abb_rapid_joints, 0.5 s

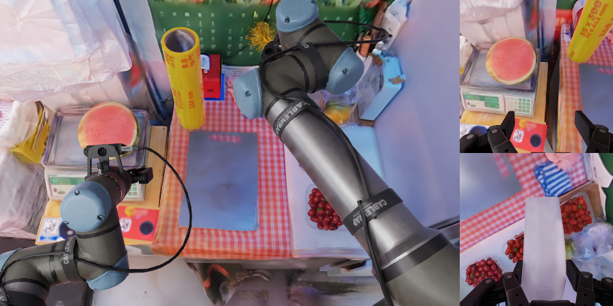R joints -62 -102 -84 -89 73 -34, 592 -226 441, 8 -27 -96, 88 -43 20, 65. L joints -78 -64 -144 -28 87 5, 413 240 363, 57 5 -82, 9 -100 0, 84. Camera 93 -6 1147, 43 -3 -90, 0 -100 3
T_ROB_R: MoveAbsJ [-62.0,-102.3,-84.1,-88.6,73.5,-34.0], vmax, fine, tool0;
T_ROB_R: g_MoveTo 64.7;
T_ROB_L: MoveAbsJ [-78.5,-64.1,-144.4,-28.0,87.2,5.1], vmax, fine, tool0;
T_ROB_L: g_MoveTo 84.1;

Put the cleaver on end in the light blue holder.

T_ROB_R: MoveAbsJ [-67.5,-117.6,-54.0,-119.5,52.1,-49.7], vmax, fine, tool0;
T_ROB_R: g_MoveTo 24.4;
T_ROB_L: g_MoveTo 84.8;
